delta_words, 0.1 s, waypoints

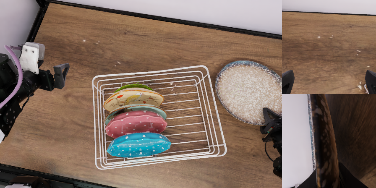R 446 711 164, -10 38 92, 4 92 -38, 15. L -273 569 285, 29 55 78, 96 -11 -27, 88. Camera 758, 0 95 31, 100 0 0

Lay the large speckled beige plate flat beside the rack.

R left 1 down 11 near 2 tipnear 2 tipright 1 open 13 L right 0 tipaway 0
